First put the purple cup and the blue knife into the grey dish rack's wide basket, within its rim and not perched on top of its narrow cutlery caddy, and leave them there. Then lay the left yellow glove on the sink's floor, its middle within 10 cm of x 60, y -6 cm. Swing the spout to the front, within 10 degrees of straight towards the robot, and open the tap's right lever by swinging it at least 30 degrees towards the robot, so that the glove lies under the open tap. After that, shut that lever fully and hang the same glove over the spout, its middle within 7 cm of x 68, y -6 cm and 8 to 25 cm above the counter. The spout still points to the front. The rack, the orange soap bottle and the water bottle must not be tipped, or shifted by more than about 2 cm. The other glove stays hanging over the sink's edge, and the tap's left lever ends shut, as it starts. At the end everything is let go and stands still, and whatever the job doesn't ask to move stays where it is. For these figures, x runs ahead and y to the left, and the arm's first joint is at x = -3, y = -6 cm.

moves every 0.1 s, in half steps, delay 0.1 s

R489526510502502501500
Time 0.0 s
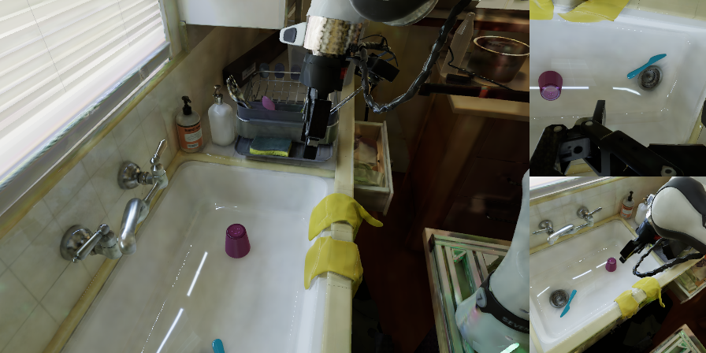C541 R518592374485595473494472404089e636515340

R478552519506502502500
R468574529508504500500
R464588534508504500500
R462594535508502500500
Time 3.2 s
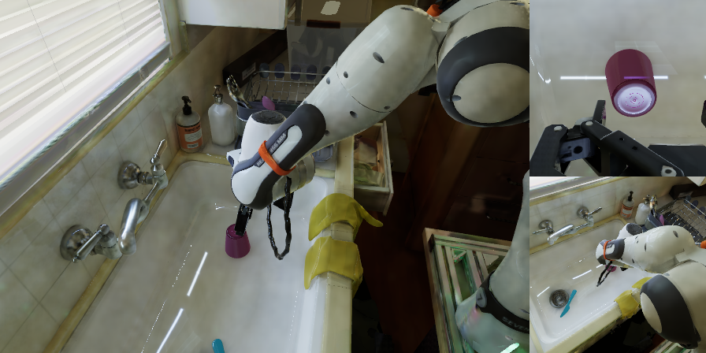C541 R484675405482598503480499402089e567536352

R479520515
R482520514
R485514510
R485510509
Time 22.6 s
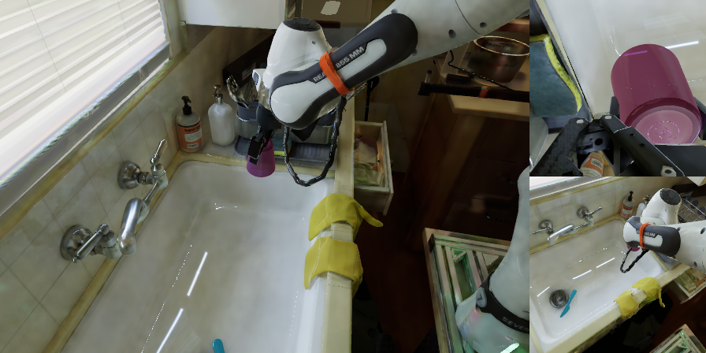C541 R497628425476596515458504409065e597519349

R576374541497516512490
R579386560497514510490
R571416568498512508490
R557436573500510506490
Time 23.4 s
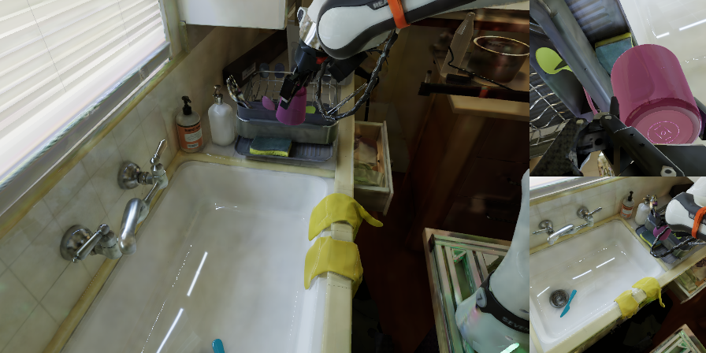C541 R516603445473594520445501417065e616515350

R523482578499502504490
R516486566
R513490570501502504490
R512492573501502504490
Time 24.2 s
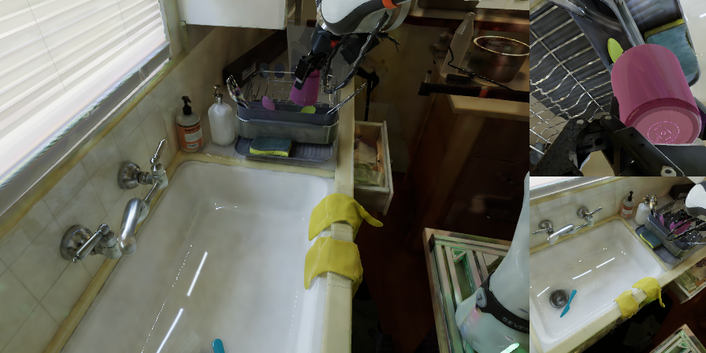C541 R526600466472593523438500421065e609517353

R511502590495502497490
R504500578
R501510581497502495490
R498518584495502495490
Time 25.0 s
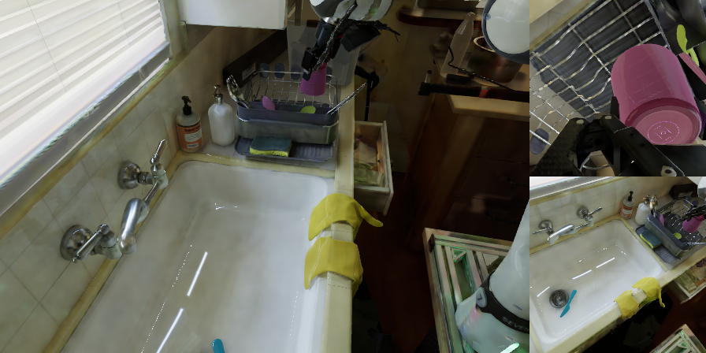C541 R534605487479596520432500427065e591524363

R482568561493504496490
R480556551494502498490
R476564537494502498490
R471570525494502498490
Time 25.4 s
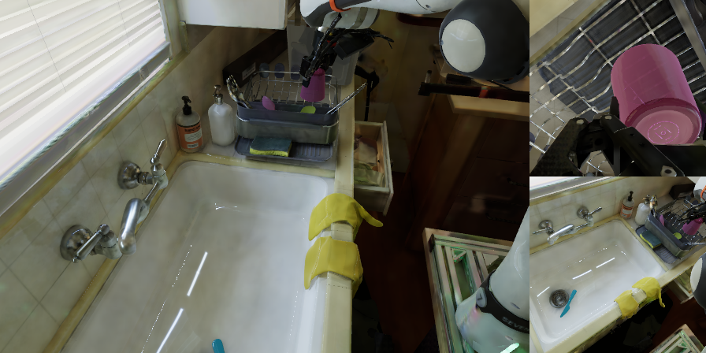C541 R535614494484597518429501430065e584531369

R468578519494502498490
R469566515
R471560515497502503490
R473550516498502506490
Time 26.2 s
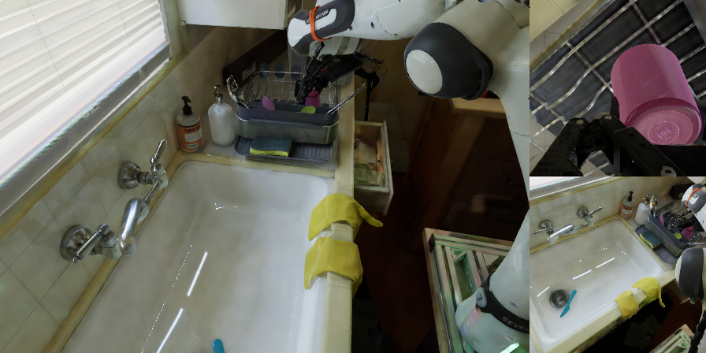C541 R534633495489598514427502432065e576539375

R479520511504500509490
R479518511504500509490
R479518511504500509490
R479520509502498509490
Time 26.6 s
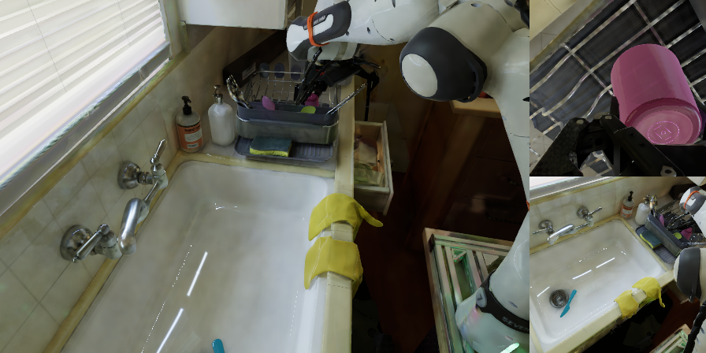C541 R534636496489598514427502432065e575541376

R481516508502498509490
R481510508502498509490
R481504509504498509490
R479502509504498509490
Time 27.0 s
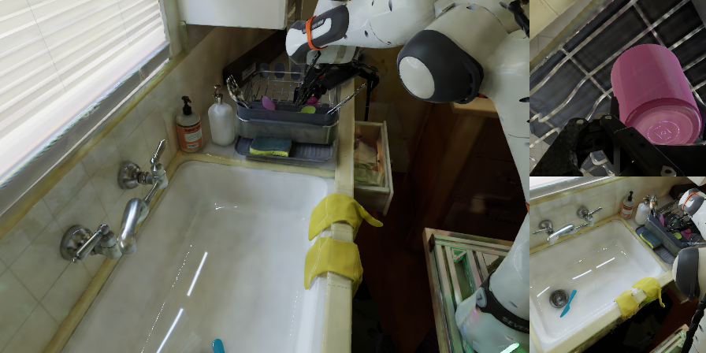C541 R534638496490599513426502432065e575542376

R479500509504498509490
R480500507504498509490
R486502507502498507490
R493502504
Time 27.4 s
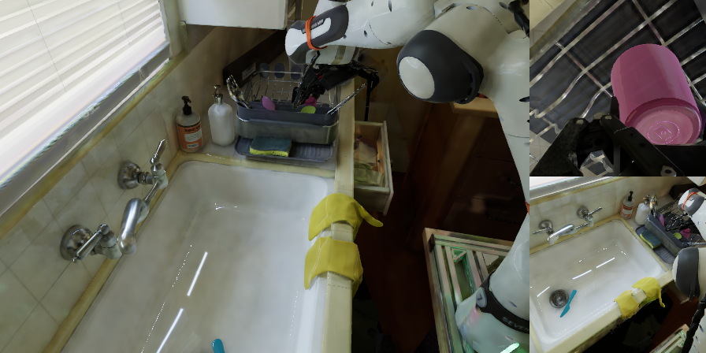C541 R532638496487598514426500433065e575542377

hold
hold
hold
hold
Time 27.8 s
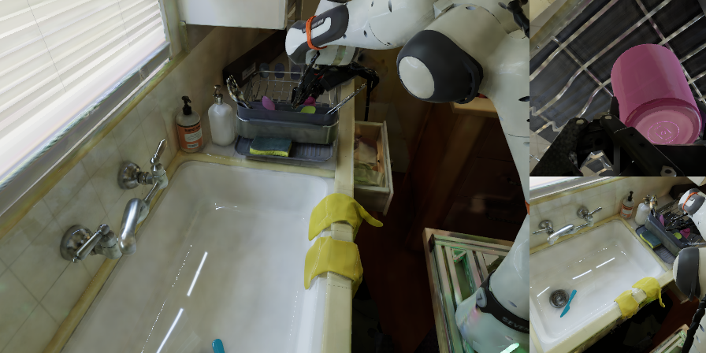C541 R531639497486598515427500432065e575542377

hold
R500498500500500500517
R500498500500500500517
R500498500500500500517
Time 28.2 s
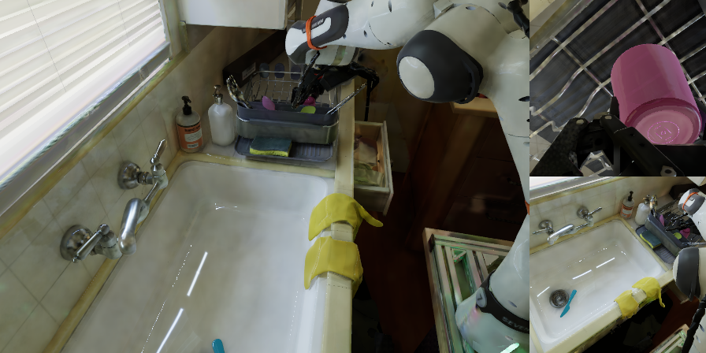C541 R531639497486598515427500432068e575542377

R500498500500500500511
hold
hold
hold
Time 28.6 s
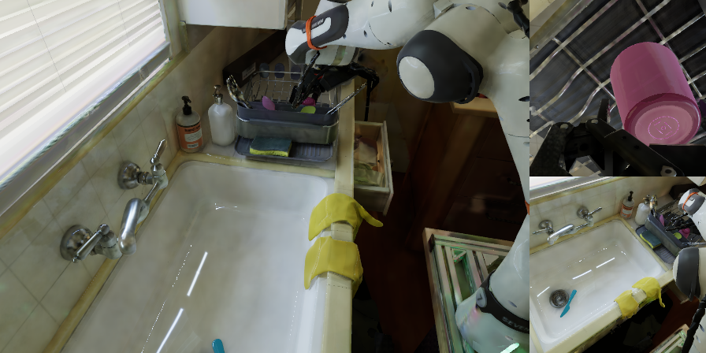C541 R531638497486598515427500432082e575542377

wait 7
R503452495
R506406491
R509366475
R510344453
R505370425497488497500
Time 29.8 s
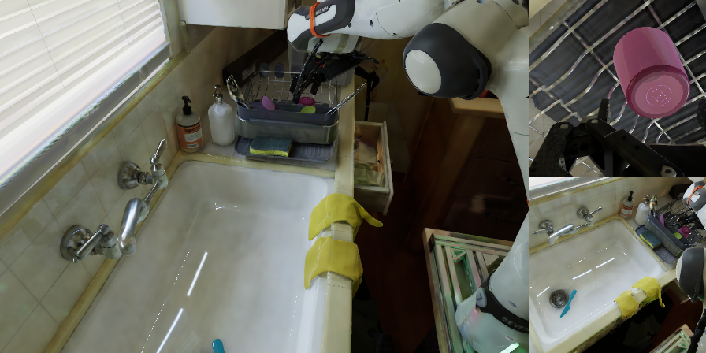C541 R531627498484597517428500431082e578538375

R500404405497476497500
R501446403497472497500
R501474393497468497500
R503488385499466498500
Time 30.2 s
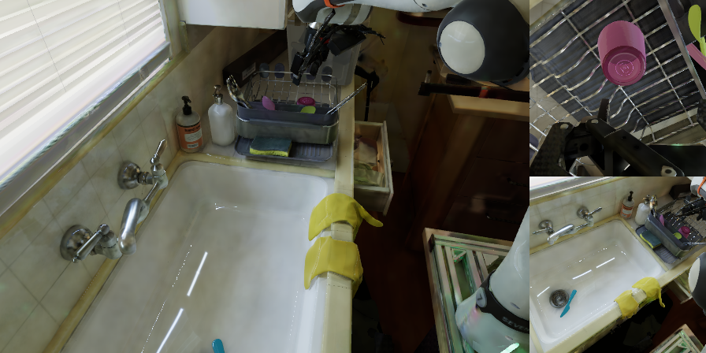C541 R528610489481597516435500424082e584530368

R501490380498466499500
R503494403500474500500
R499498401500474500500
R498502398502472501500
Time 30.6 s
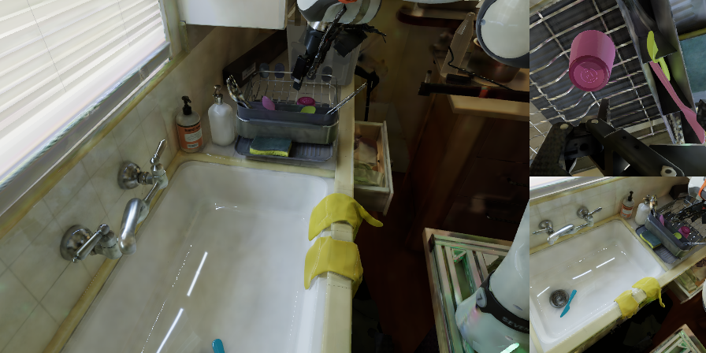C541 R526607477479597512447499415082e591524362

R492506388502468501500
R494506405501474502500
R493508403502470501500
R493512401504466499500
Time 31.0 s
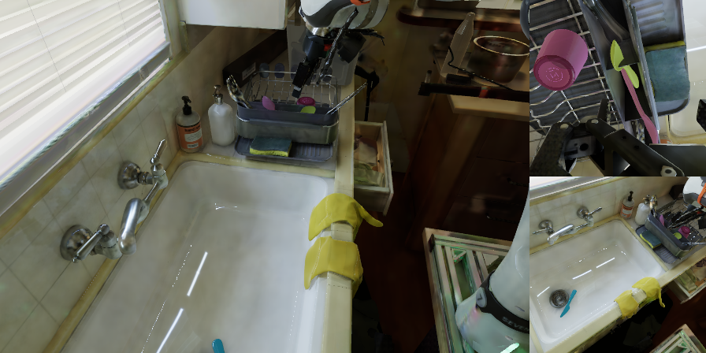C541 R524607465477597510459499409082e598520357

R492514405505466497500
R487520399505464497500
R486524397505462497500
R487526401505462497500
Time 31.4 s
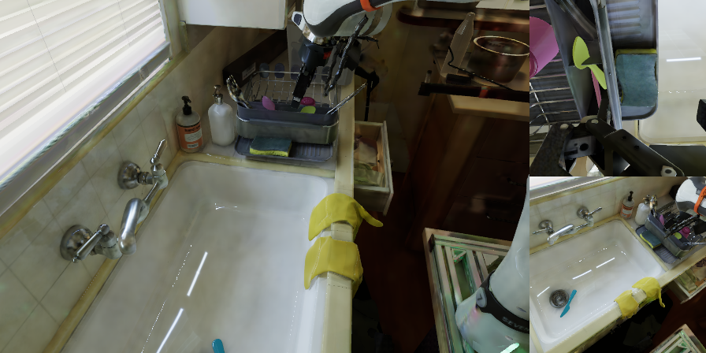C541 R520609453476597507475501403082e604518354

R485528401505462497500
R485530401505462495500
R485532401505462495500
R483534398505462495500
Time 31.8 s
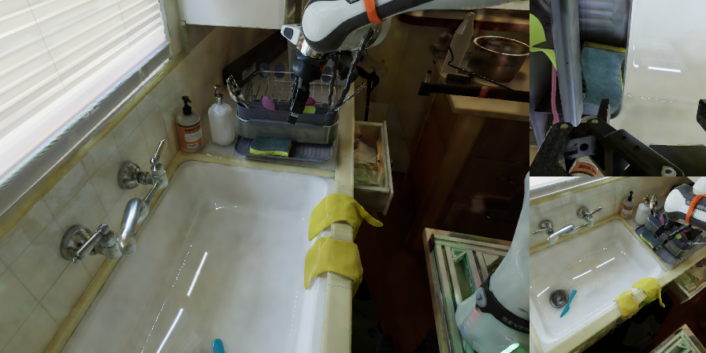C541 R516612440477597504493503400082e608516351

R483534398505462495500
R485534401507462498500
R485534401507462498500
R487534401507462498500
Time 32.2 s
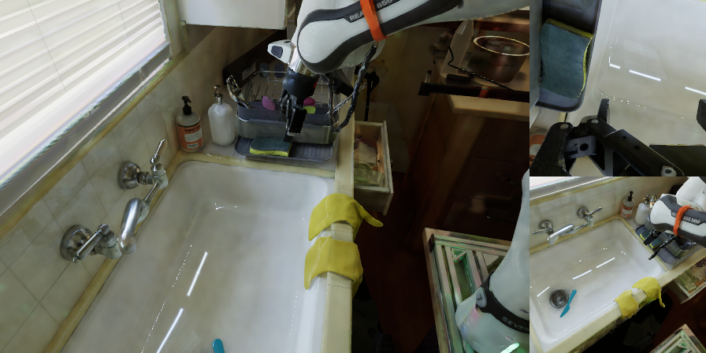C541 R510617426478598502512505401082e609516349

R486534403505462495500
R486534403505462495500
R484534405507460496500
R483532407507462498500
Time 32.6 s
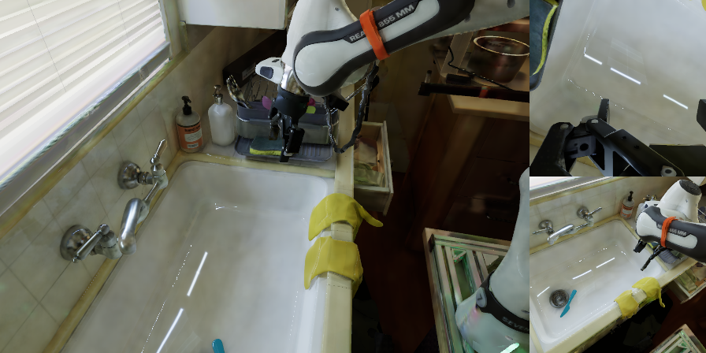C541 R506621413479598500531506405082e610515348

R484532405507462498500
R486532405507462498500
R487532408507462496500
R487534410507462496500
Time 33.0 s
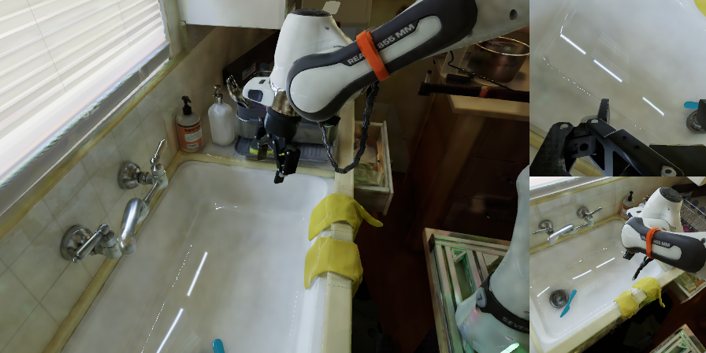C541 R501626399481598498548507413082e609515346

R484534411507462496500
R484536413507462496500
R481540414507462496500
R479544416507460496500
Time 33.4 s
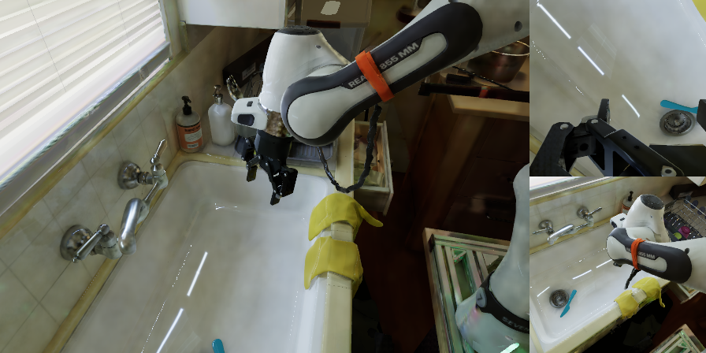C541 R497629385483598496564508423082e607515345

R480546420507462496500
R477550422507462496500
R477554422505462495500
R478554426505464495500
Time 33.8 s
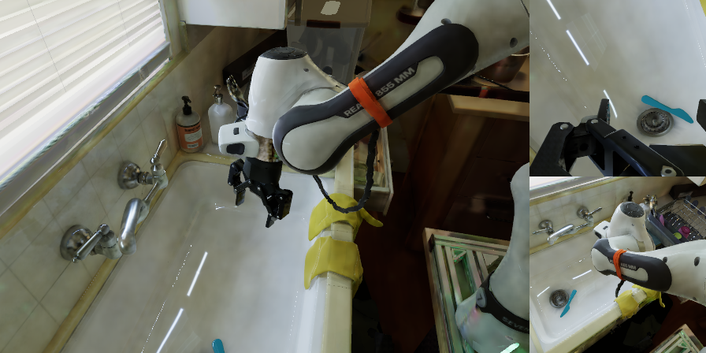C541 R493635372485599496578509438082e603516343

R476558425505462495500
R474560427505462495500
R474558433503464497500
R472564435503464497500
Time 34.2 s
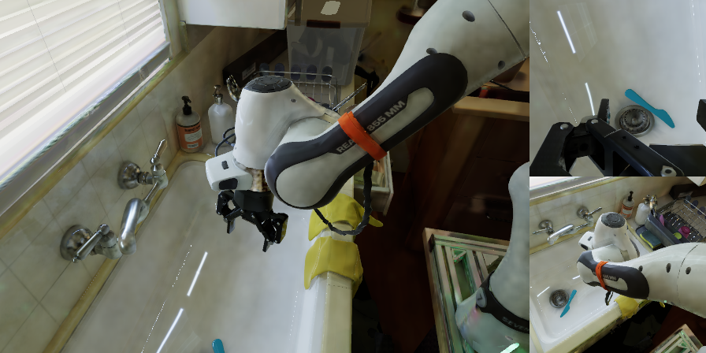C541 R490642361488599496589509454082e597517341

R469568436503464495500
R470566442503466495500
R470572442505464495500
R469578444505462497500
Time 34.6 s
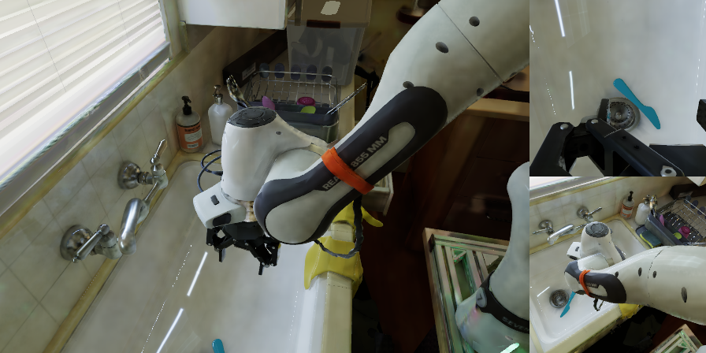C541 R487650351491599496596507472082e589520338

R472576449503464497500
R473582452503464497500
R473586454503464495500
R474584456505466495500
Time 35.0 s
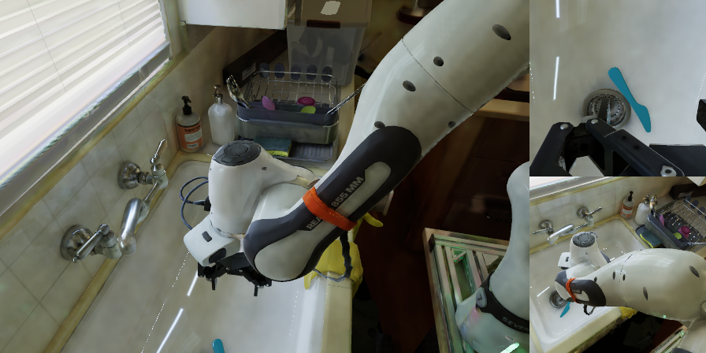C541 R484660344493600496599506490082e580524335

R474590458505466497500
R473594460505464497500
R477596463505464497500
R478600465505464495500
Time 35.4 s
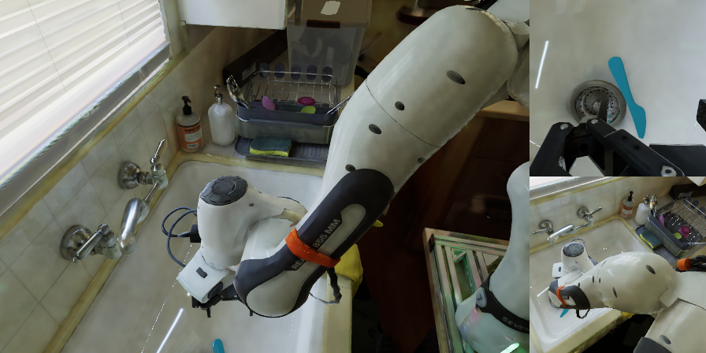C541 R481672337496600497600505509082e571530333

R477600469505464495500
R478596474505464495500
R482574483505472497500
R483566487505476497500
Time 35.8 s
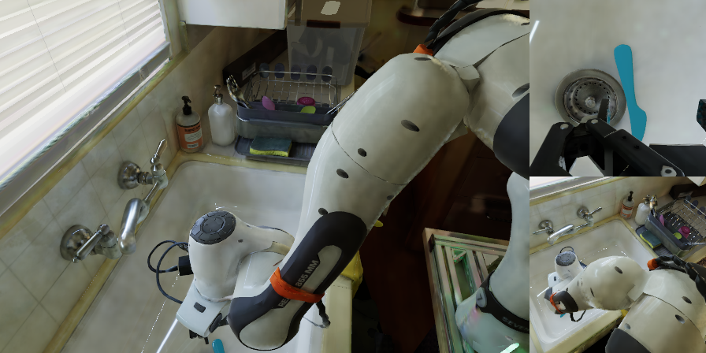C541 R479685331498600497597503525082e563538331

R486556492504478499500
R487550493504480499500
R489546493504482499500
R491540496505484497500
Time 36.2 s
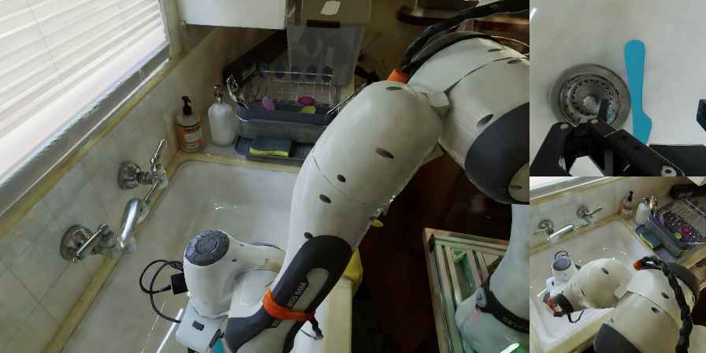C541 R477692329499600498594502535082e558543330

R493536496504488499500
R495532497502488499500
R497530497502490499500
R497530497502490499500
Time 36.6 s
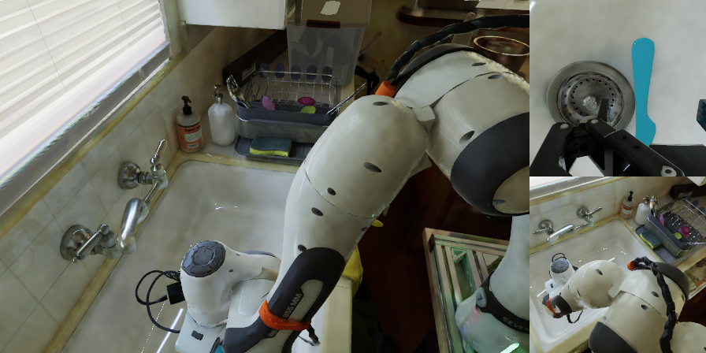C541 R476696327499600499592501540082e555547329

R496528499504490499500
R498524501504492499500
R499518502502494499500
R501514502502494499500
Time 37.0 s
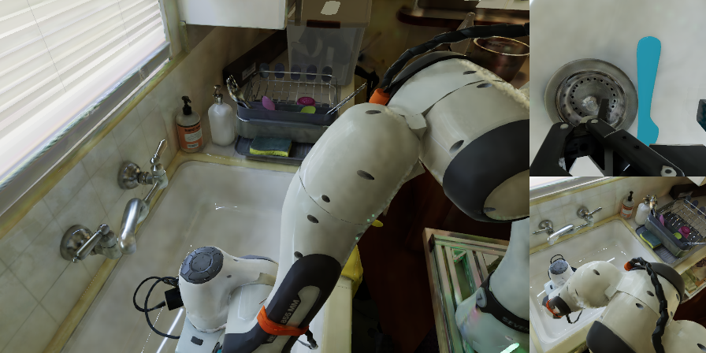C541 R475699327500600499591501542082e554548329

R501510502
R501510504
R503510505
R503510503
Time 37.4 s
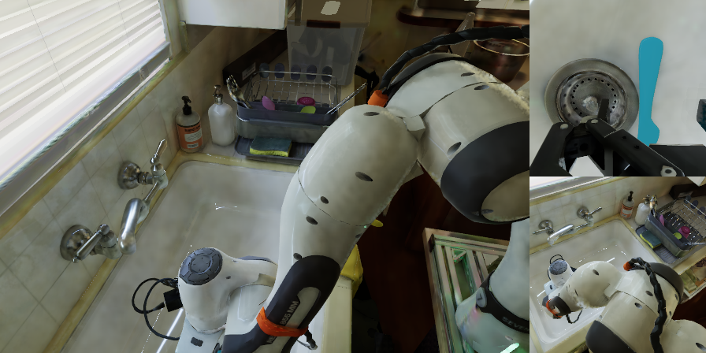C541 R475699327500600499590501544082e554549329

R501508502
hold
hold
hold
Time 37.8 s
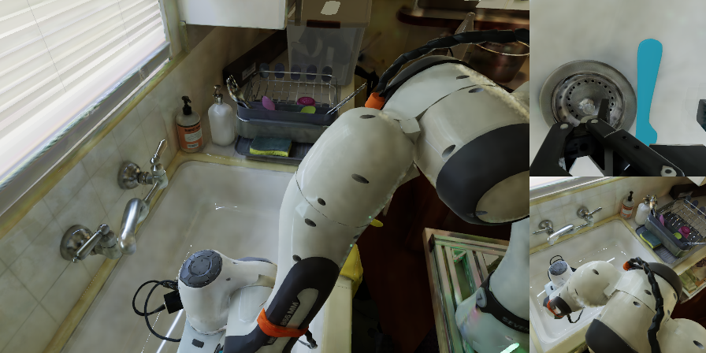C541 R475700327500600500589500545082e553550329

hold
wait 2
R502504501500502500463
R501510502500500500463
R501514502500500500466
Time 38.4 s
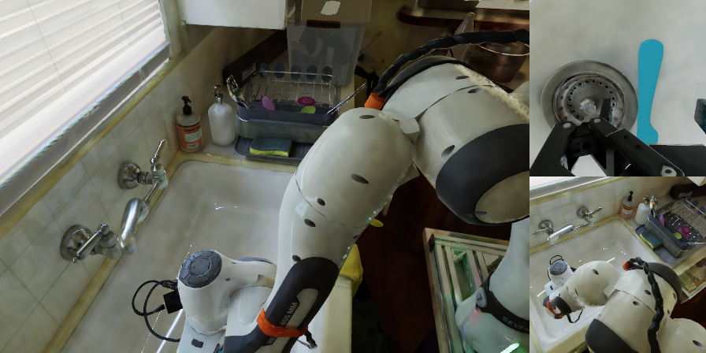C541 R475700327500600500589500545074e553550329

R499518502500500500476
R497520503500498500486
R495518503
R495520503
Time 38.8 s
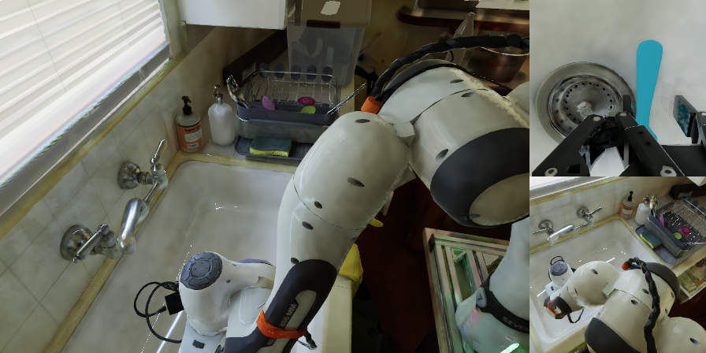C541 R476702327501600500589499545045e552551329

R495520503
R495520503
R495518503
R495516503
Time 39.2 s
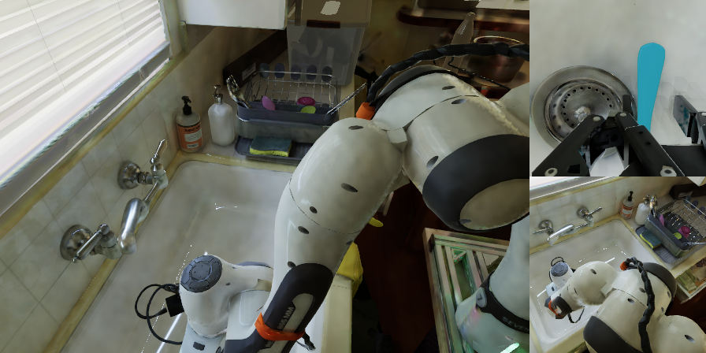C541 R476705328501600500589499545045e551553330

R496512501
R496510501
R496510501
R496510501
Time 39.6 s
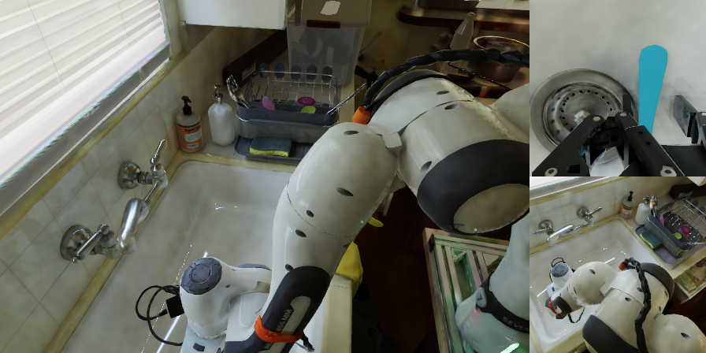C541 R475707328501600500589499545045e550554330

R498510501
R498510501
R498510501
R498510501
